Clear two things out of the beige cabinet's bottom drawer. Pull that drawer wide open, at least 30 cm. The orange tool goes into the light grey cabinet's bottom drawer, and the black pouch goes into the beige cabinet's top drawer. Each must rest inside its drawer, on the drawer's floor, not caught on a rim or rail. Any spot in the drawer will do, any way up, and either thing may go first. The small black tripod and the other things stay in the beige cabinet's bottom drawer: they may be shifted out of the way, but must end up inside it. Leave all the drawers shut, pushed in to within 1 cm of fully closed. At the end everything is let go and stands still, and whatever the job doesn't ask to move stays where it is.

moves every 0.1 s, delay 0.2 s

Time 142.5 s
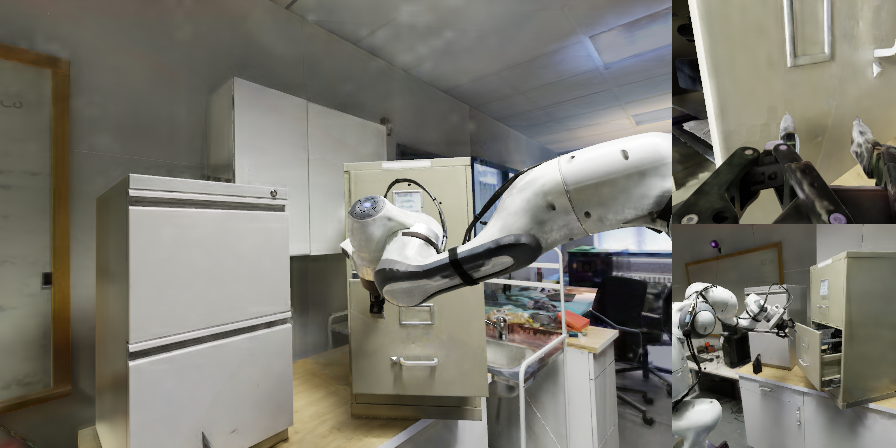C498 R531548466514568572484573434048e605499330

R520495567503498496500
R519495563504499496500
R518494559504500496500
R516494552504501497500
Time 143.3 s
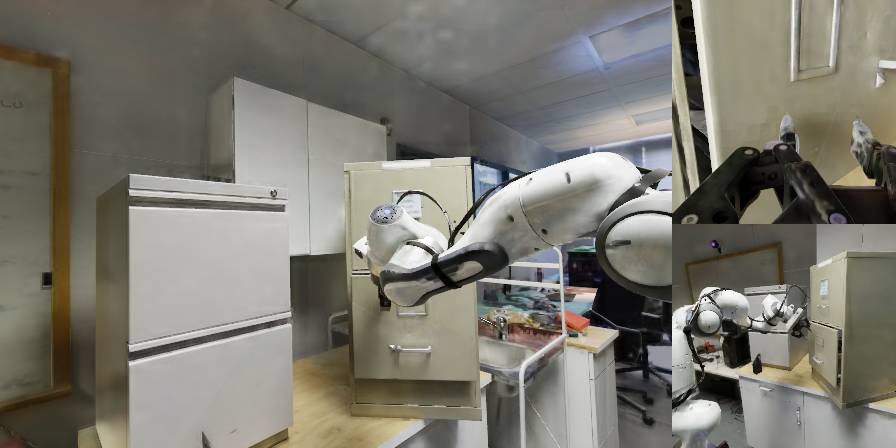C498 R536549487508567574491574434048e596501337

R511494540503501498500
R511494536503502498500
R510494531503502498500
R507486514504503497500
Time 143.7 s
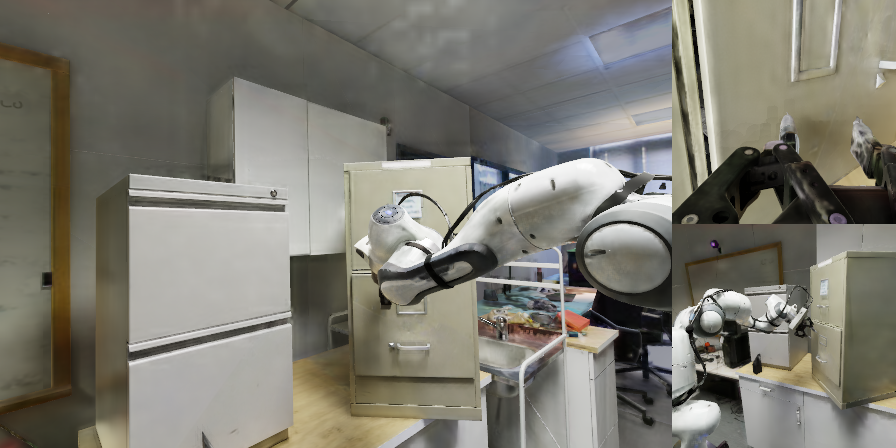C498 R537549492506567574492574434048e594503339

R505479497505503497500
R504476490506503497500
R505466477506503499500
R506463463505503500500
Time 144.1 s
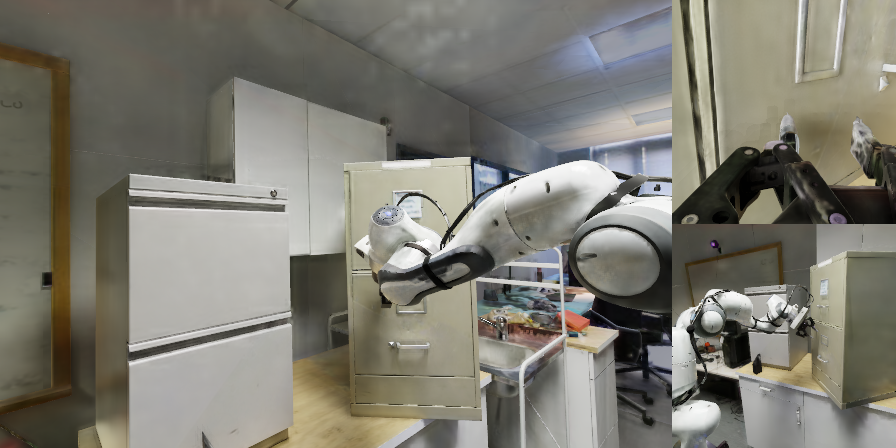C498 R538547494508565576494576436048e594503339

R513454460504504501500
R520447462503503502500
R527440469503503502500
R532436475503503502500
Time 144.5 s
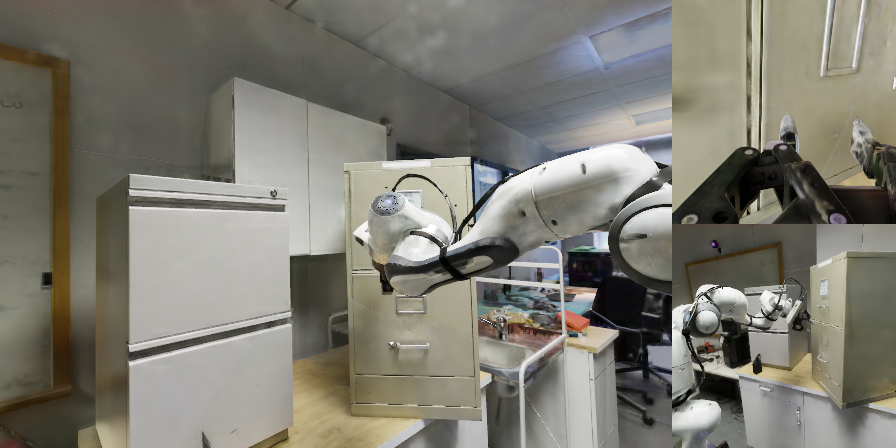C498 R538534487509558581496581442048e601500335

R533434479503503501500
R532432481503503499500
R531429484503502498500
R530428485503502498500
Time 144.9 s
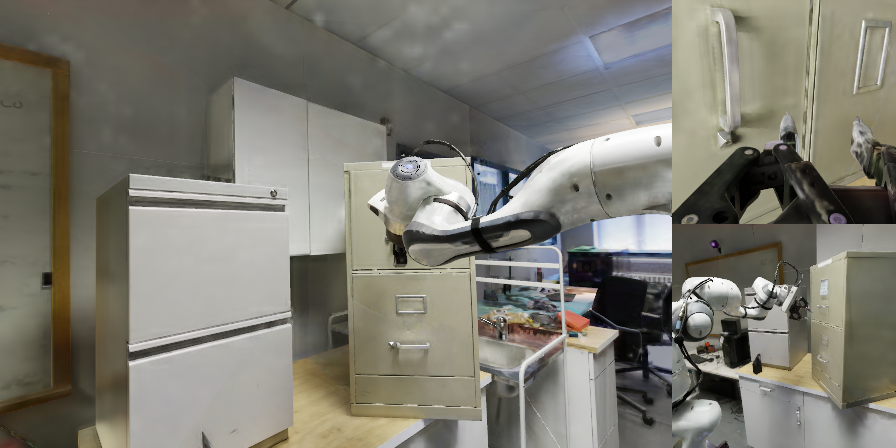C498 R547514481508554584493584447048e612498329

R520450489502502498500
R511472493500503498500
R503491497499503498500
R499499499498503497500
